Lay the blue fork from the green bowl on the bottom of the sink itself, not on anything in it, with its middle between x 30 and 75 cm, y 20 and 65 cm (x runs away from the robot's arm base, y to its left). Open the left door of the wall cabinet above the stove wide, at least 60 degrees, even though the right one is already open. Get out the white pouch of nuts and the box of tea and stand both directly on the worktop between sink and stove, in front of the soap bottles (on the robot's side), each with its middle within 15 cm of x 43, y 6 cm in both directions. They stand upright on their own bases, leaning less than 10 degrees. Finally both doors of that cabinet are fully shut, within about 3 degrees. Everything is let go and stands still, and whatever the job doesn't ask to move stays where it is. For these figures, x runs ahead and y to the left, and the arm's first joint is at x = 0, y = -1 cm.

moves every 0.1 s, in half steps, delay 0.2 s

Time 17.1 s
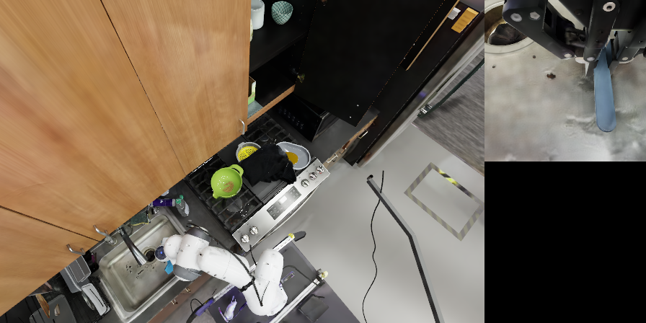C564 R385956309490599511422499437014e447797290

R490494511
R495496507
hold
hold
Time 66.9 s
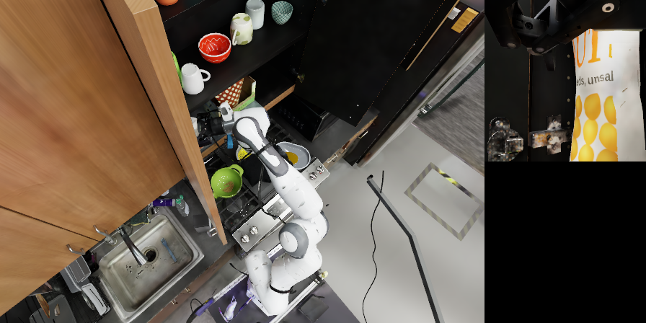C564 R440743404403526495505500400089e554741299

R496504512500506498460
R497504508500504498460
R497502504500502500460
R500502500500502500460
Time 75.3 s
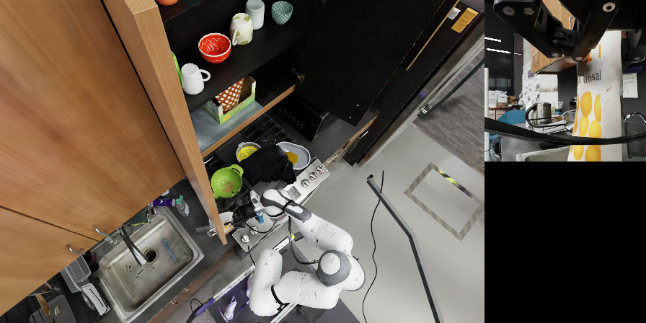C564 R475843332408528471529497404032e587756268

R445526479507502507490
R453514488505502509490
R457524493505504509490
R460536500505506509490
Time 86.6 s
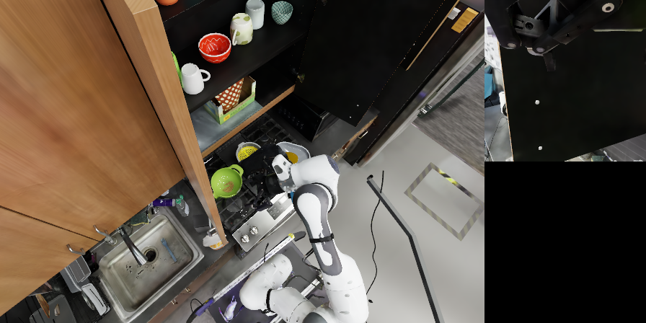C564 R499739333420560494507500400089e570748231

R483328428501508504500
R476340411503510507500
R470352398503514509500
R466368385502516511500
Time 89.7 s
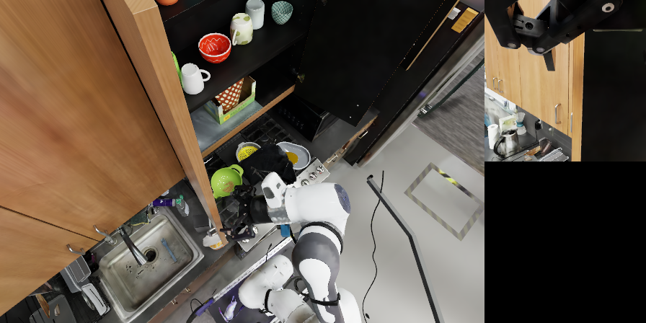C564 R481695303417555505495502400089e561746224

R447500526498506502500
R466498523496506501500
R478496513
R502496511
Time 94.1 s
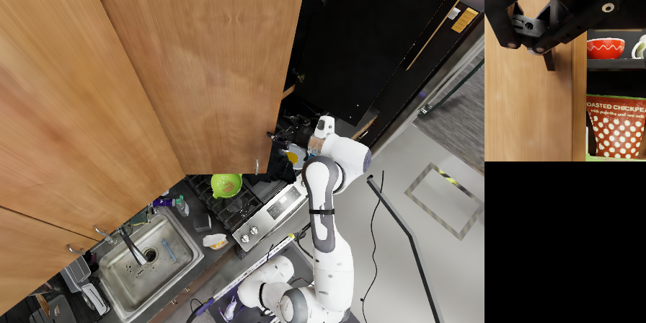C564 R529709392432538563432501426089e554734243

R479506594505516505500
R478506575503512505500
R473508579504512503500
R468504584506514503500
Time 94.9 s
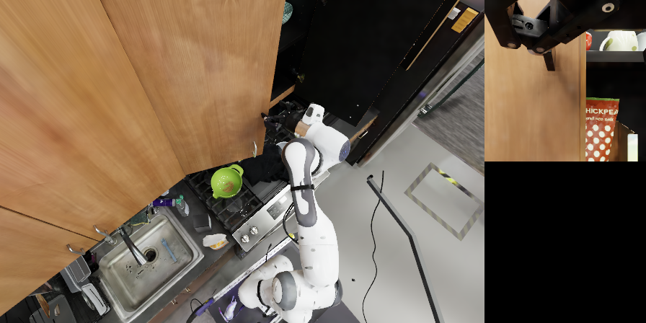C564 R526713415442534574421501439089e548730255

R460494575507514505500
R453496578508514503500
R451496579506516503500
R450494573506516503500
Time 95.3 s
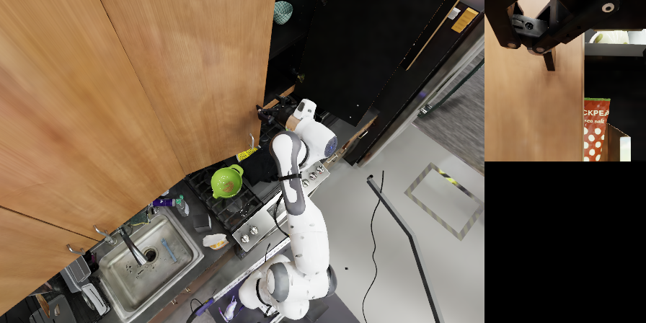C564 R522716425448531579417501445089e544728261

R451494567506514503500
R453490555505512505500
R456488548505510505500
R460484536505508505500
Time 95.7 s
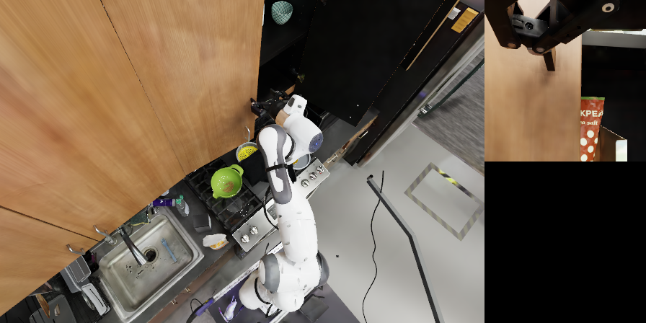C564 R518718435454530584413502451089e538727268

R463482530505508505500
R463482527503506505500
R464482525503506505500
R467480517503504507500
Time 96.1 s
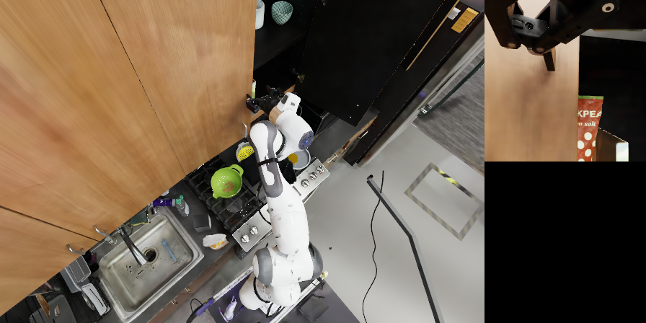C564 R515719440458528586411502455089e534727272

R470480511503504507500
R473480506503502507500
R475478502501502506500
R496484485501500506500
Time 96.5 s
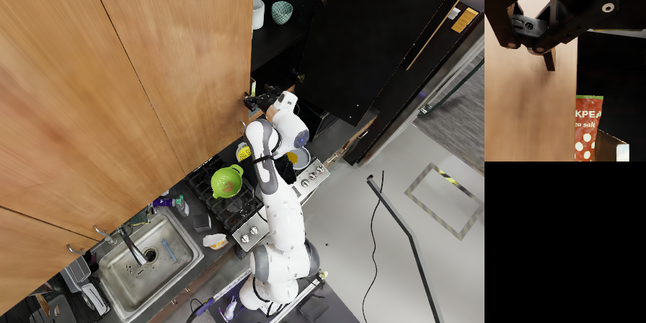C564 R513720443460528587410503457089e532727274

R515488472501500506500
R535498457
R547506445
R548514439
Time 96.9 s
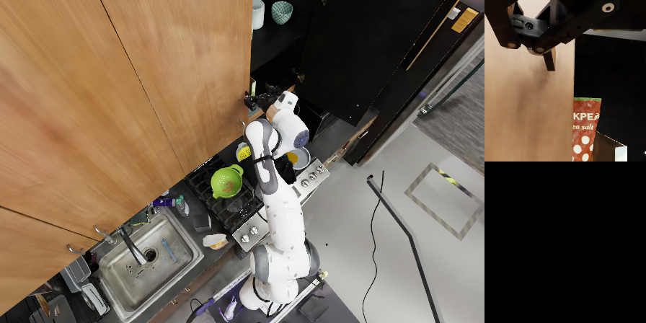C564 R515718443460527588409502458089e533727274

R531512448
R520512453
R513514458e545506459
R510514461e541508462
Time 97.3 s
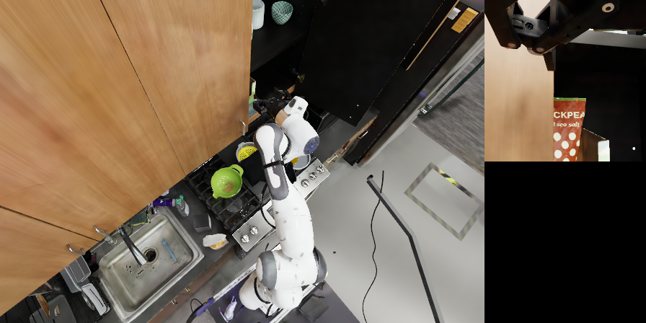C564 R523719438461526588409500460089e538727269

R510514465
R503510466
R499508469
R499508471
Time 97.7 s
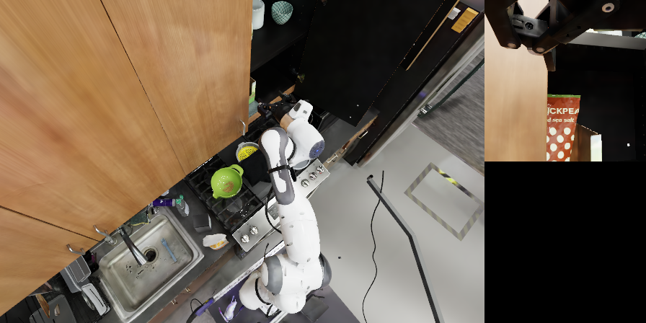C564 R527720435461526588409500460089e541727265

R498508473
R498508473
R496506477
R491506480
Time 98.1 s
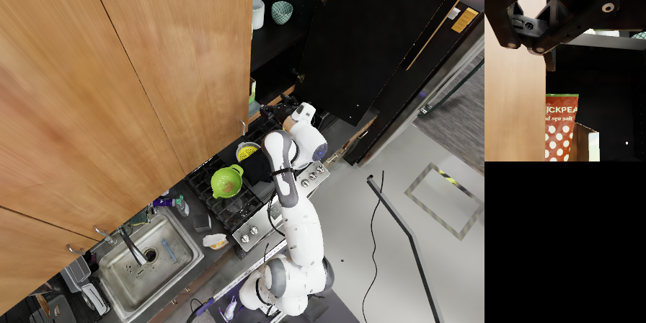C564 R529721433461526588409499459089e543728263

R488506484
R488506486
R488504486
R488504486
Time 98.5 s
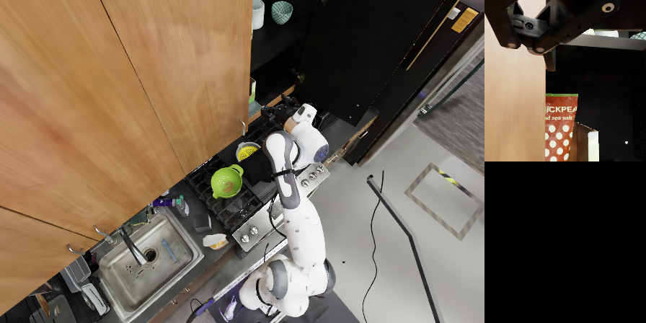C564 R530721432460526588409499459089e544728262

R488502488
R489500490
R491498492
R496498497
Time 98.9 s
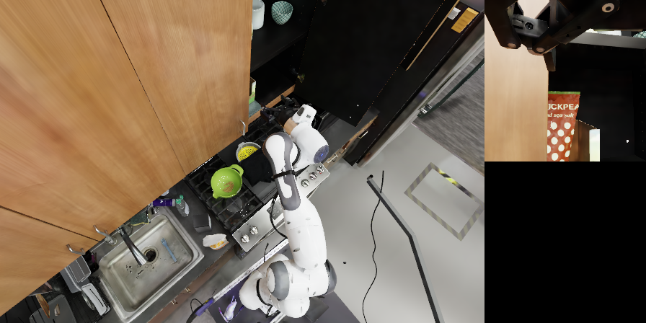C564 R529722431460527587409501458089e544728262

hold
hold
hold
hold
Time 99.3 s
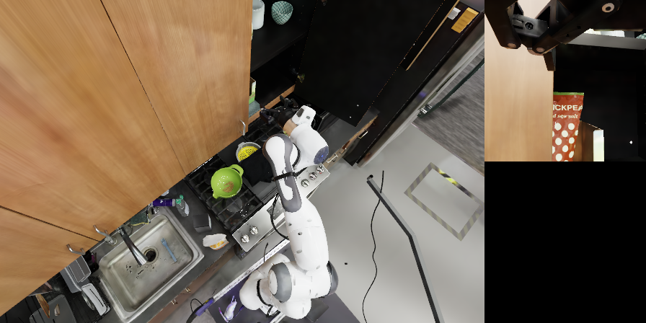C564 R528722430459526587410501457089e546729261

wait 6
R517500505502504500500e502500502
R562504508504514501500e516504501
R628514510506526503500e537512498
R695534511510538504500e563522496
R744560505509548508500e590532496
R768594499509552509500e609546499
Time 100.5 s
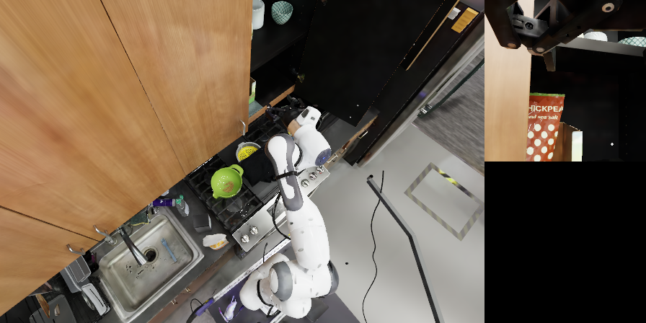C564 R540722432468524592406503466089e548729261

R767630492508552513500e625558506
R676606492506532513500e597548503
R653630494504530513500e597554514
R642646497505530509500e595560523
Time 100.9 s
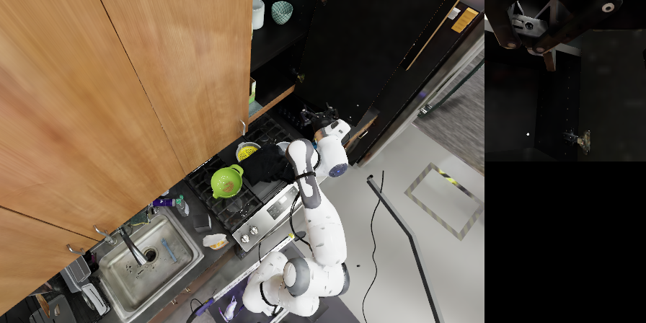C564 R582735432497520598400504496089e559734263

R644674497503534507500e596566536
R620688497501530506500e591570541
R584666497501522508500e575564536
R546616501501514506500e554550527
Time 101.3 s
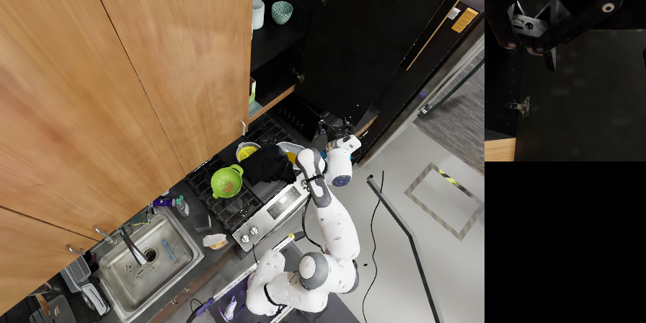C564 R607757431516519597401503515089e571741266

R522562503501506504500e534532516
R508524503
R504504503
hold
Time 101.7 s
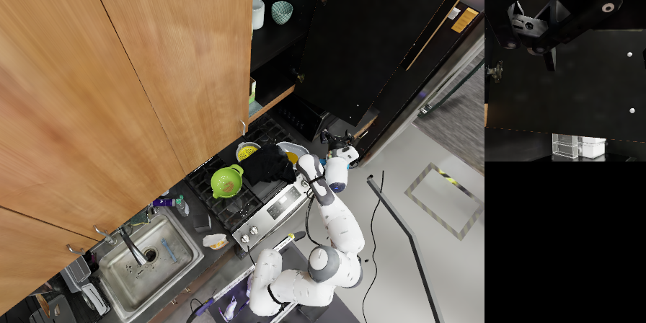C564 R615775430523520595403501524089e579747270

hold
hold
hold
hold
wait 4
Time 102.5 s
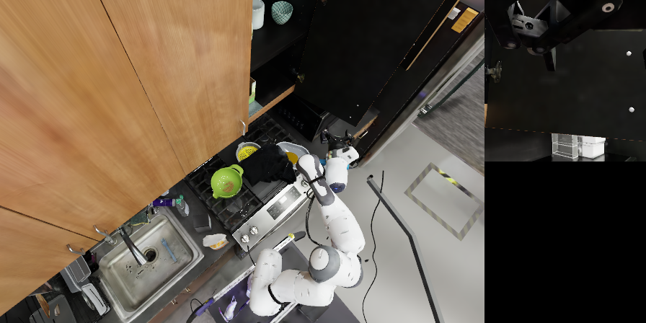C564 R615775430523520595403501524089e579748270

hold
hold
hold
hold
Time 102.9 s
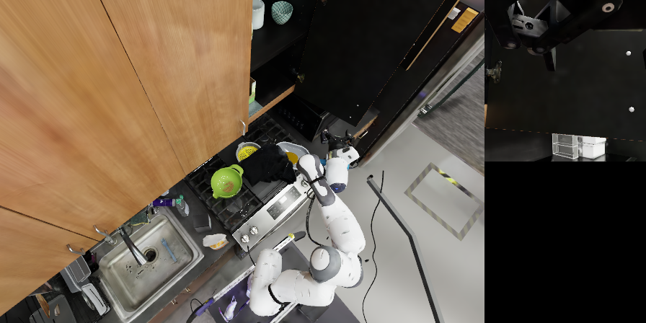C564 R616775431523519595403500524089e580749271

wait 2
R519514507504500499500
R540528517509498497500
R561542524512498498500
R574552530516498499500
R576550530520500499500
R577548535522500500500
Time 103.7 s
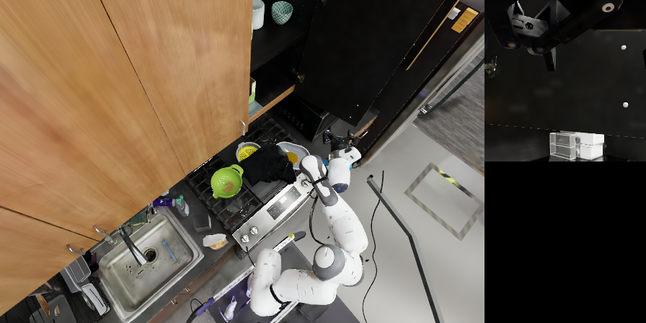C564 R621779432523517596403503523089e585754272

R579544537522498500500
R579538535522498500500
R580528543522494502500
R581522553522488502500
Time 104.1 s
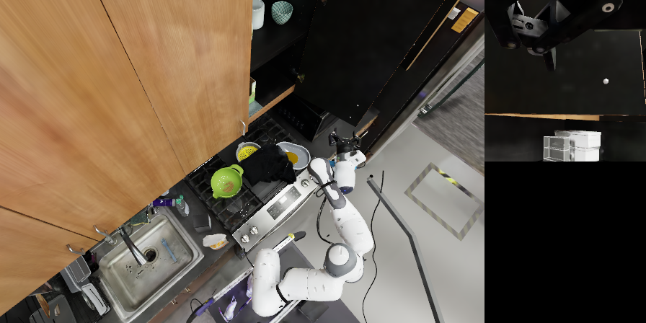C564 R631788437522510597402503522089e596772275

R569510550518488501500
R566494555520482503500
R563482563520476503500
R552472569518474503500
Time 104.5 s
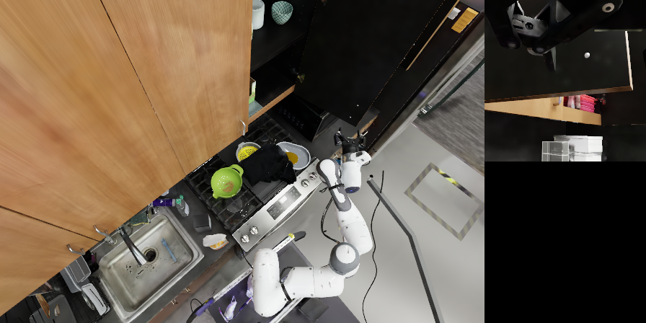C564 R640795444516503599401502516089e602791280

R546472568518478503500
R523474560514486502500
R499472555512494502500
R494466536508498501500
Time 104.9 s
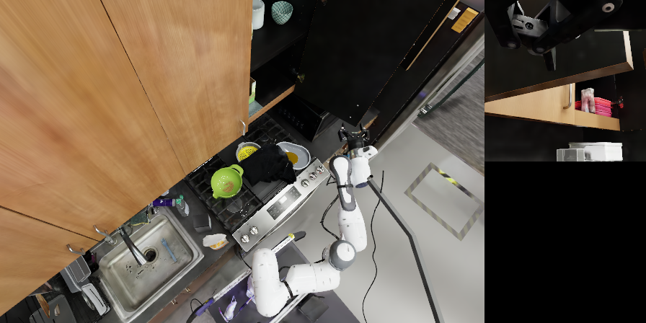C564 R645796453503498600400501503089e602806288

R499458516506498501500
R498454486
R494454463504498501500
R478456446502496500500
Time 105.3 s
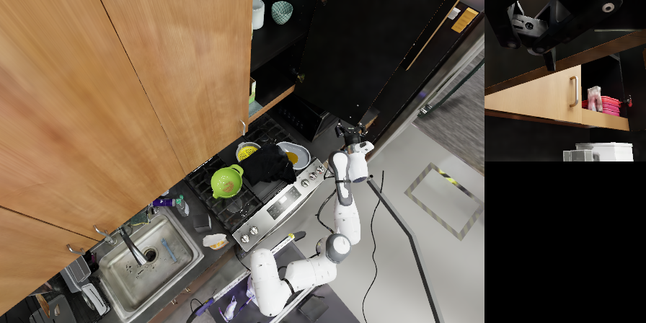C564 R642798461501496600400501501089e599811295

R464456431502494500500
R453460417500492500500
R440464409498490502500
R428466403496488501500e529444383
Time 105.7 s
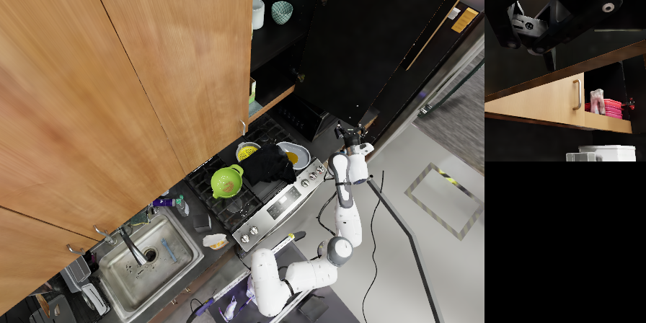C564 R640797457500495600400501500089e601810290

R421468402494488501500e523436382
R425470413492490501500
R421474414490490498500
R416480418490490498500
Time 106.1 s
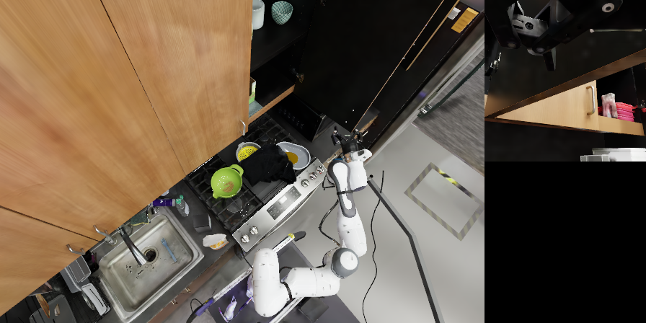C564 R632795447494495600400500494089e604809279

R410484417490490498500
R428486434490492498500
R423486435490492500500
R419486436490492500500
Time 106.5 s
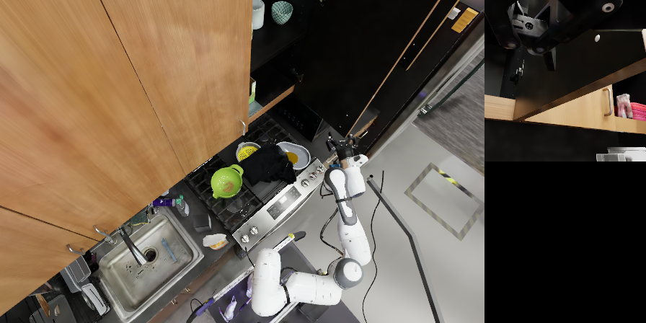C564 R622794438489497599401501489089e605805268

R412488433488492502500
R426488442489494502500
R420490443488492502500
R414490444488492500500
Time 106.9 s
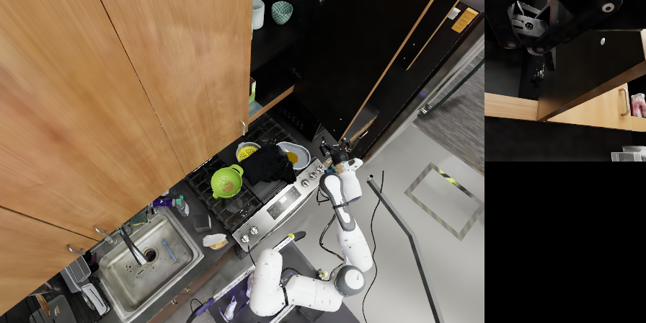C564 R612794432484498599401502484089e605802261

R406490440488490500500
R421488449489494502500
R415488450488492502500
R410488453488492502500
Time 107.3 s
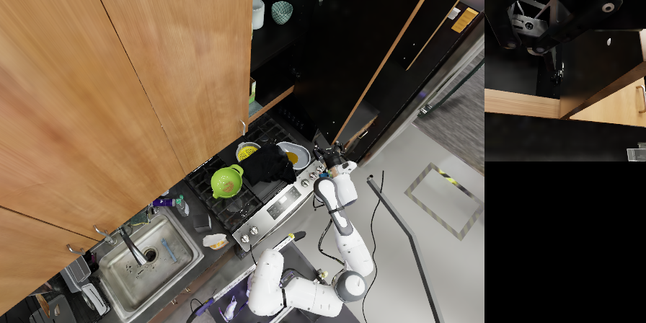C564 R602794427479501598402502479089e605799256

R402488452486492500500
R422490457488494500500
R416492458488492500500
R413494460486492500500
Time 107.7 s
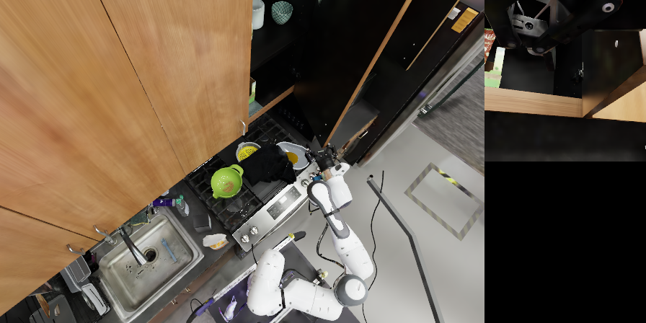C564 R590793423474503597403502474089e604795253

R403494458486490500500
R421496463486492500500
R414496466486490500500
R412498468486490498500
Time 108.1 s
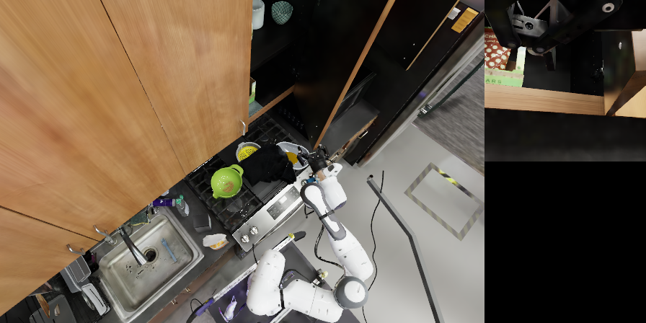C564 R578793420469506595405502469089e603791251

R402500470484488497500
R419500473486490498500
R412500478486490498500
R409502483484488497500
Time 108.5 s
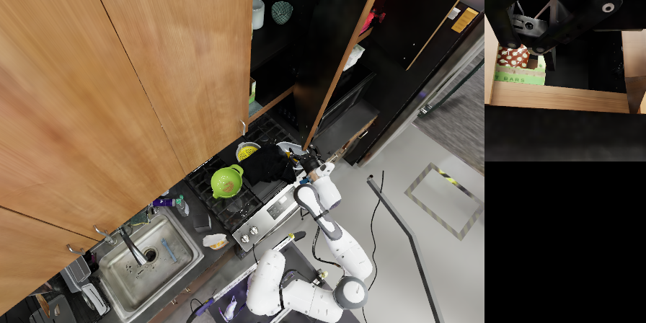C564 R567793418463509593407502463089e602787251

R399504488484488497500
R414504490486490498500
R408504495486488498500
R405504499484488497500
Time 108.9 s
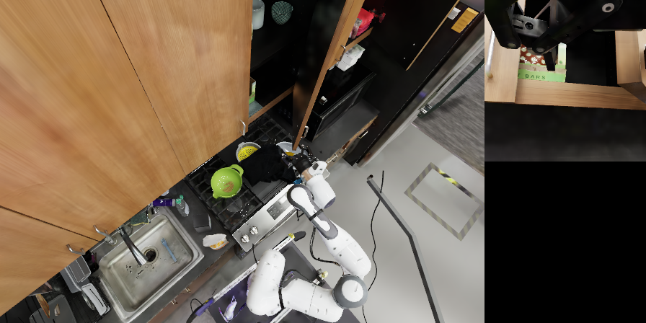C564 R556792417458512590410503457089e601782253

R398504504484486497500
R417504501486490498500
R414504506485488495500
R411504512485488495500
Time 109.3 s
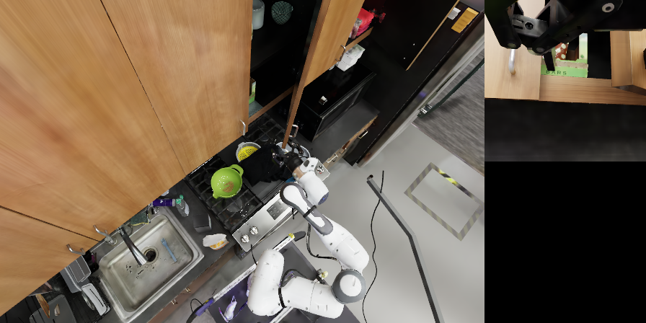C564 R543792418452515586413503451089e600778258

R406504517485486495500
R424504516486490496500
R420504521485488495500
R419504527485488495500
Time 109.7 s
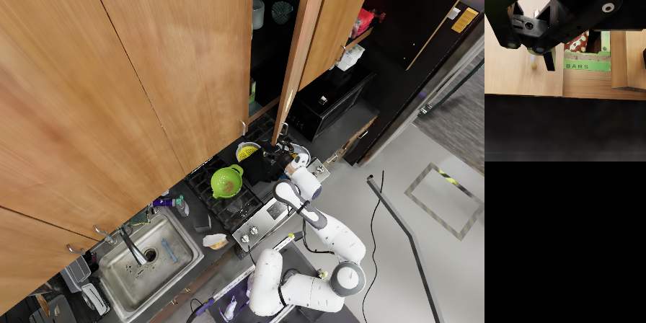C564 R532792421447518583416503446089e598774264

R420504534485488495500
R414504541485488494500
R413506547485486494500
R437508537487490494500
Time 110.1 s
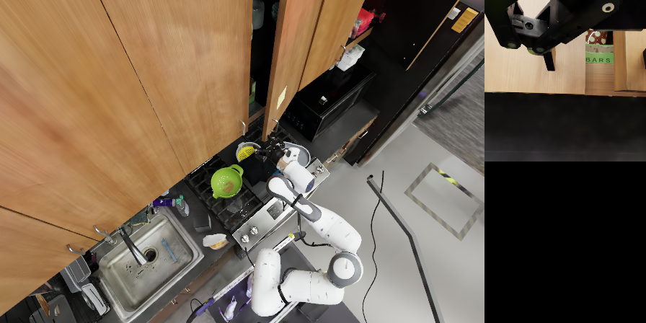C564 R520792424442522578420503440089e596771273

R448506536486494496500
R456506533486498496500
R470506524486500496500
R472506524488502496500
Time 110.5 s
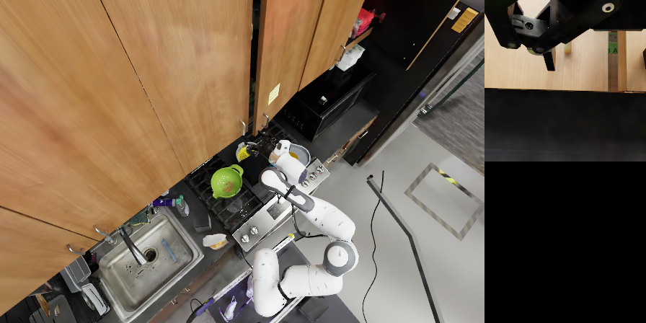C564 R510792430438524574424503435089e593768282

R474506524488502496500
R479506519488502496500
R481506519488504496500
R481504517488504498500
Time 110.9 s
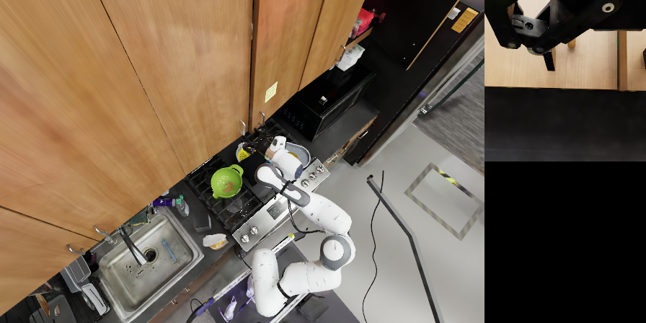C564 R505792434437526573425503434089e590766287

R483504516490504498500
R488504512490504498500
R490504511490504498500
R490504511490504498500
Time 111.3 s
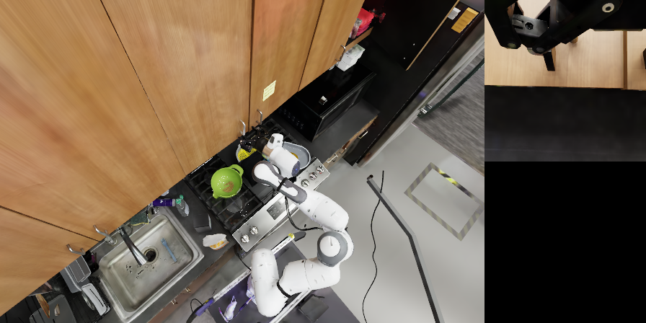C564 R502793437437528573425503434089e588764290

R488502512490504498500
R488502512492504499500
R491502509492504499500
R495502505492504499500
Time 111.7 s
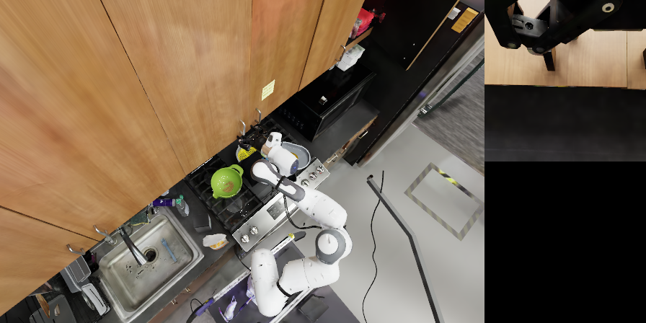C564 R501793438437528573425502434089e586764292

R498502502492504499500
R500502500492504499500
R500502500492504499500
R500502500492504499500
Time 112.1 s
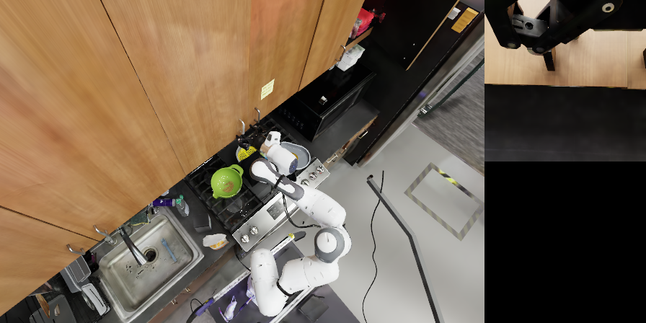C564 R500793439437528572425502434089e586763293

R500502500492504499500
R500500500494504499500
R498500500494502499500
R498500500494502499500
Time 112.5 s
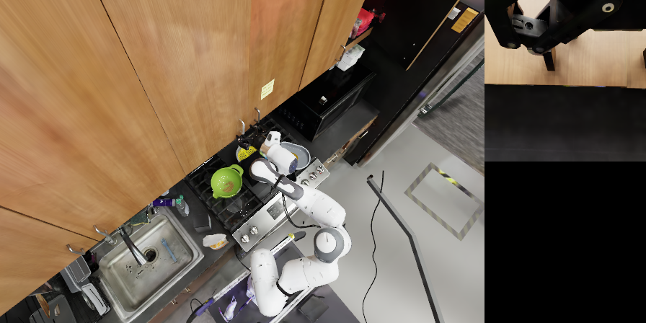C564 R500793439438529573425502434089e585763293

R498500500494502499500
R498500500494502499500
R515498480494502499500
R533494461494502499500
R551490437494502499500
R560490416494502499500
R559492408494500501500
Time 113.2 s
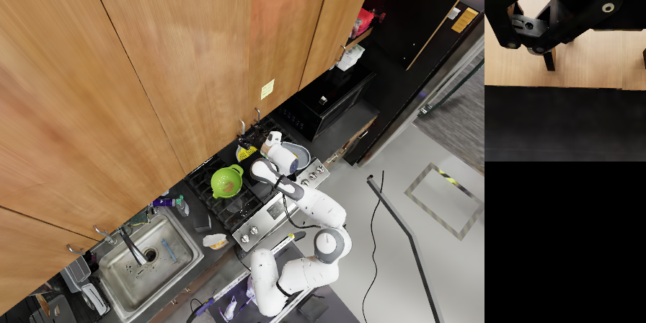C564 R502792438438529573424502435089e586762291

R539498423494500501500
R528498429494498501500
R516496438495496503500
R513494441497496504500
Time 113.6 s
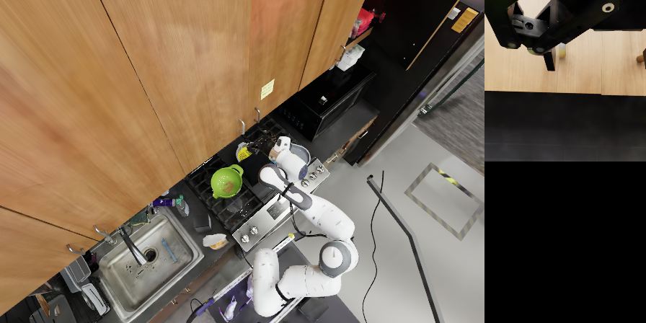C564 R512791430440531574423503437089e589761280

R515492446
R512492449
R510492453
R507492457
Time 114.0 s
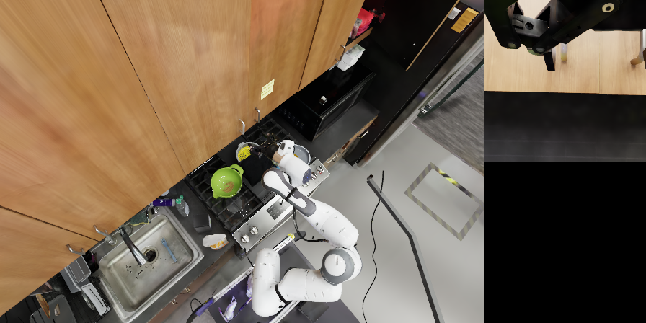C564 R516790425440531574423502437089e590761274

R505494458
R505494458
R504494460
R500494464
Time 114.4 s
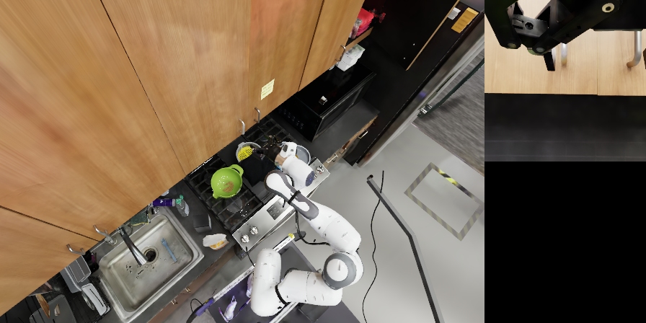C564 R518790423440531574423501437089e591761270

R497494467
R495494471
R494496473
R494496475
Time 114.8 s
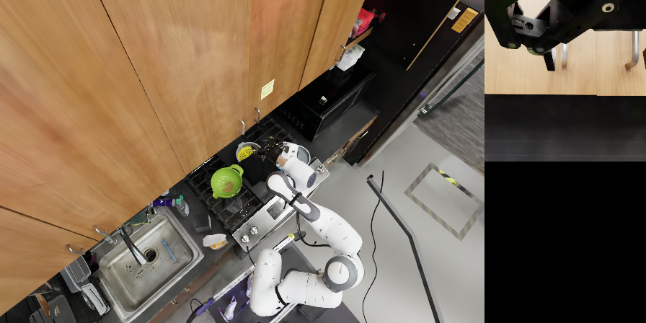C564 R519790421440531574423501437089e591762268

R494496475
R496496477
R499498484
R499500492
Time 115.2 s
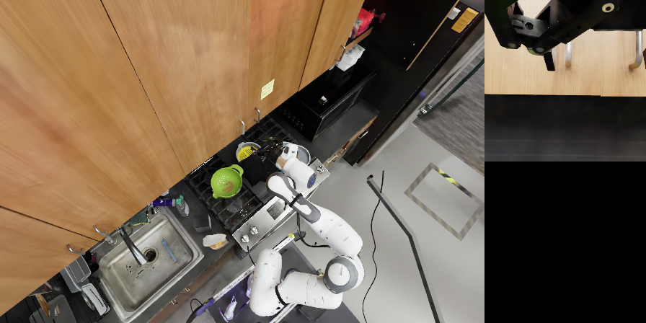C564 R518789420439531573423501436089e592762267

hold
hold
R497500504
R499500504
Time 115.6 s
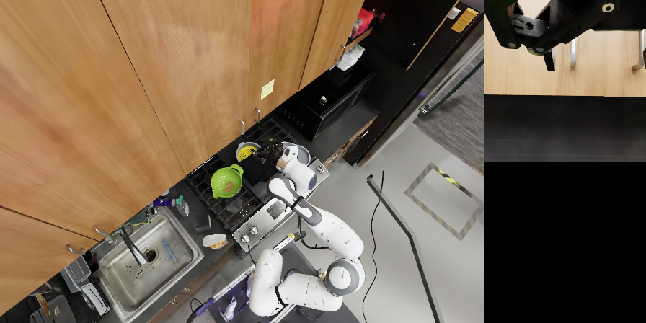C564 R518789417439531573424501435089e592763265

R499500504
R499500504
R499500504
R499500504
R499500504
R499500504
R499500504
R499500504
R499500504
R501500504
R503500505
R503500505
R503500505
